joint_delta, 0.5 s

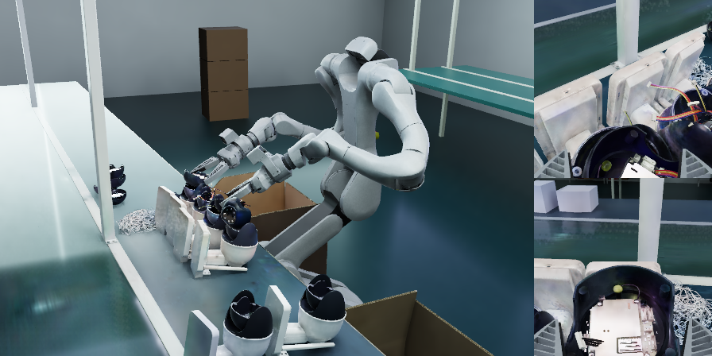R joints -109 -2 9 -140 -6 -48 27, 536 -212 177, 88 23 -42, 26 -97 0, 98. L joints 80 56 27 -142 -74 45 39, 506 50 184, 72 -40 -57, -50 -87 -2, 84. Camera 974 1677 875, -33 -88 -34, -94 35 0

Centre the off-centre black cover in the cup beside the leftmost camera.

R499500501501502500500494 L499499499501497496496487
